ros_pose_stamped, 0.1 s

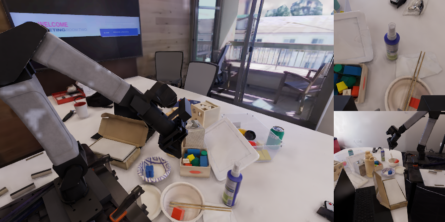R 294 -125 222, 47 -51 -72, -76 -65 -3, 27. Camera -31 -405 592, 63 64 -44, 70 -71 -2
pose: {position: {x: 0.2936, y: -0.1253, z: 0.2217}, orientation: {x: 0.840, y: -0.394, z: 0.345, w: 0.143}}
gripper: {position: 0.0266}

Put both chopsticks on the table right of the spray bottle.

pose: {position: {x: 0.2719, y: -0.1497, z: 0.1743}, orientation: {x: 0.802, y: -0.478, z: 0.316, w: 0.171}}
gripper: {position: 0.0263}
